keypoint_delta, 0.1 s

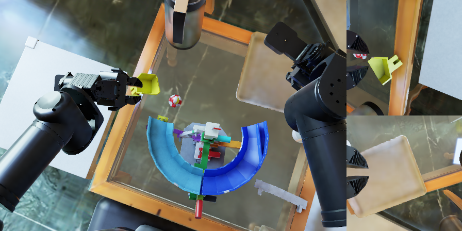R 292 871 271, 2 97 24, 59 -20 78, 12. L -99 992 257, 42 89 19, 10 -25 96, 20. Camera 1086, 0 98 19, 100 0 0

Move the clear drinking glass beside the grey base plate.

R536524456491500491497508474 L500500500499501496500499505
